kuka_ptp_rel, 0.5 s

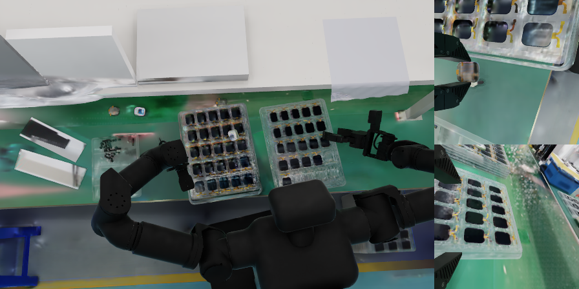R joints -6 -105 57 -123 -114 -9 17, 368 -320 64, 55 55 -63, 13 -80 -59, 108. L joints 41 124 19 -121 -27 -17 -47, 380 306 77, 25 5 -97, -11 99 2, 35. Camera 20 222 1492, 27 -6 -96, -22 -98 0

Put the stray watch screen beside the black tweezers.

L: PTP_REL {A1 -5.99, A2 -9.88, A3 -11.46, A4 4.18, A5 2.22, A6 3.63, A7 -0.90}
L: GRIP(24.5)
